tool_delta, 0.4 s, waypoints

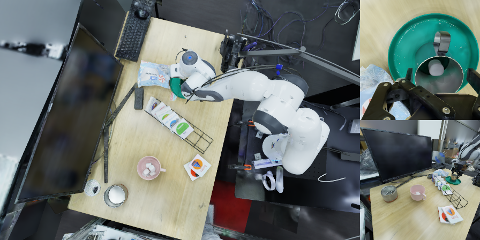R 42 1338 400, 0 100 0, 73 0 -68, 88. Camera 1406, 0 99 13, 100 0 0

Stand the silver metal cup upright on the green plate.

R500498479500500500500
